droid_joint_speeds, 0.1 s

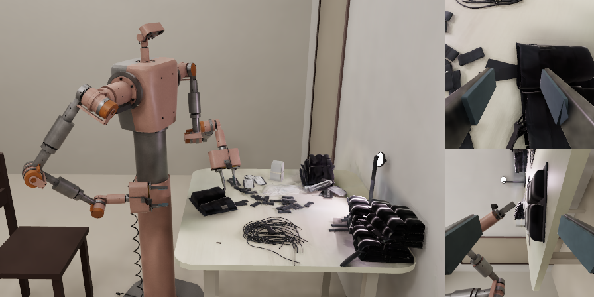R joints 61 -65 -130 -85 27 -46 69, 162 -176 68, 89 46 0, 0 -1 -100, 78. L joints -96 -97 150 -108 4 83 -10, 411 -5 101, 36 -45 -82, -77 -64 1, 47. Camera 990 -1676 917, -32 88 -34, 94 34 0

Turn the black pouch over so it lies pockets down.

[0.00, 0.00, 0.00, 0.00, 0.00, 0.00, 0.00, 0.00, -0.03, 0.05, -0.01, 0.07, -0.06, -0.03, -0.03, 0.52]
